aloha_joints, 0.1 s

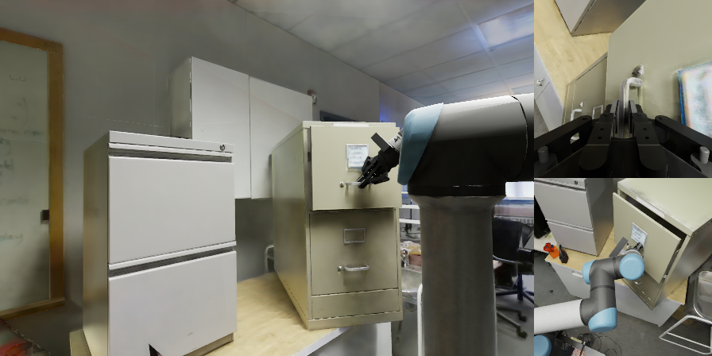R joints -242 -91 78 -88 -43 -131, 512 -301 541, 71 22 -67, 70 -36 62, 12. Camera -27 518 539, 80 -59 3, -59 -80 -2
[-4.230, -1.592, 1.355, -1.534, -0.754, -2.291, 0.14]

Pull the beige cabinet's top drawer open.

[-4.263, -1.653, 1.404, -1.484, -0.749, -2.336, 0.00]
